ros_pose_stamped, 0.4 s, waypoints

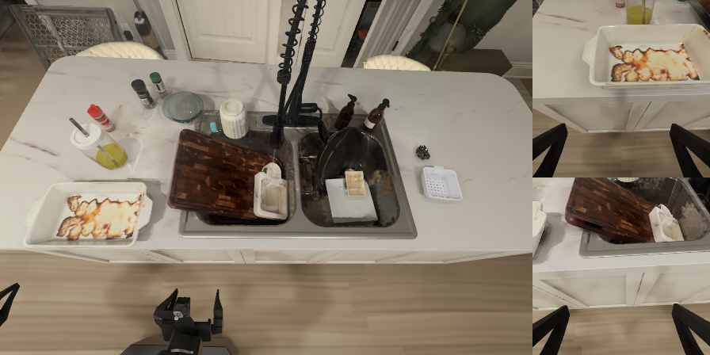R 560 -238 147, 81 2 -59, 1 -100 -3, 99. L 561 250 155, 82 0 -58, 0 -100 0, 99. Base. Camera 578 -385 792, 44 -2 -90, 3 -100 4
right_pose: {position: {x: 0.5597, y: -0.2378, z: 0.1467}, orientation: {x: -0.892, y: 0.003, z: -0.451, w: 0.015}}
right_gripper: {position: 0.0991}
left_pose: {position: {x: 0.5610, y: 0.2504, z: 0.1547}, orientation: {x: 0.888, y: 0.001, z: 0.460, w: 0.002}}
left_gripper: {position: 0.0993}
base: {forward: 0.0000, left: 0.0000, turn_left: 0.000}

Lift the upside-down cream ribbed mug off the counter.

right_pose: {position: {x: 0.5596, y: -0.2398, z: 0.2558}, orientation: {x: -0.885, y: -0.007, z: -0.465, w: 0.003}}
right_gripper: {position: 0.0990}
left_pose: {position: {x: 0.5600, y: 0.2493, z: 0.2592}, orientation: {x: 0.884, y: -0.007, z: 0.468, w: -0.001}}
base: {forward: 0.0000, left: 0.0000, turn_left: 0.001}
